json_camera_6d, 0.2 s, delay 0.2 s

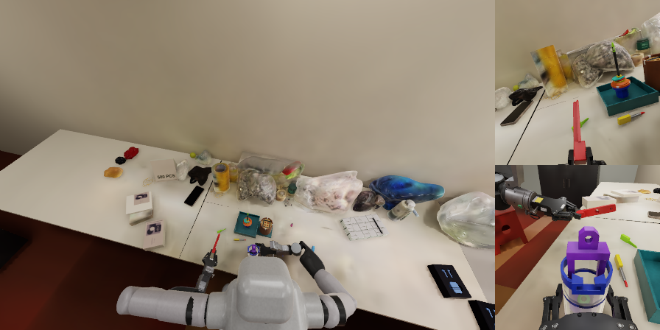R 40 538 1151, -97 16 18, 0 -76 65, 62. L -205 520 1114, 19 -59 78, 92 38 7, 18. Camera 1269, 2 -65 -76
{"right": {"position": [0.040, 0.538, 1.151], "rotation": [-0.242, -0.632, -0.736, 0.002, -0.759, 0.651], "gripper": 0.062}, "left": {"position": [-0.205, 0.520, 1.114], "rotation": [0.338, -0.710, -0.618, 0.923, 0.379, 0.069], "gripper": 0.018}}

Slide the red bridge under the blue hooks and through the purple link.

{"right": {"position": [0.040, 0.538, 1.151], "rotation": [-0.242, -0.632, -0.737, 0.002, -0.759, 0.651], "gripper": 0.051}, "left": {"position": [-0.191, 0.517, 1.112], "rotation": [0.512, -0.495, -0.702, 0.799, 0.574, 0.178], "gripper": 0.004}}
